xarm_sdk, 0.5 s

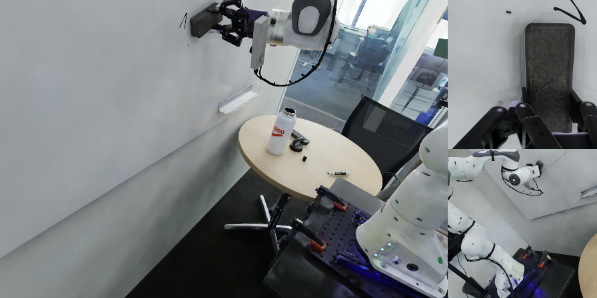R 688 36 570, 93 36 -11, -4 38 92, 42. Camera 165 678 685, 42 -71 -56, -77 -61 19
arm.set_servo_cartesian([688.2, 36.3, 569.7, 96.7, 21.4, 113.6])
arm.set_gripper_position(414)

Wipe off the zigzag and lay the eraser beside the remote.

arm.set_servo_cartesian([674.3, 128.5, 569.9, 97.2, 22.9, 114.8])
arm.set_gripper_position(25)
